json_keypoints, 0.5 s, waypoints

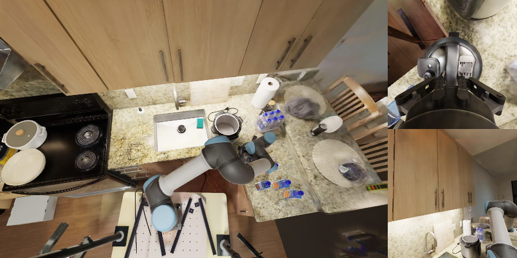R 451 -637 128, 0 -1 -100, 88 -47 0, 28. Camera 36 -145 1347, 45 0 -89, 0 -100 0
{"arm": {"points": [451.1, -636.5, 248.2, 429.7, -626.1, 128.2, 471.7, -648.3, 128.2]}}

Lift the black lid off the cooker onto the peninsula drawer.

{"arm": {"points": [450.1, -636.2, 240.2, 440.8, -631.5, 120.2, 458.6, -641.0, 120.1]}}
